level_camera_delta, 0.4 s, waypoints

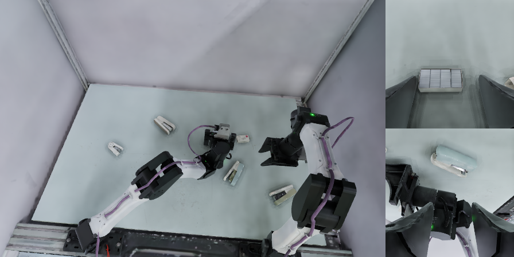R 283 779 378, -21 98 1, -2 1 -100, 49. L 147 917 563, 18 14 97, 98 -4 -17, 80. Camera 938, 2 84 54, 100 -2 0

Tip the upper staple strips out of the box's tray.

R500500500500500500501 L495509506497500503495
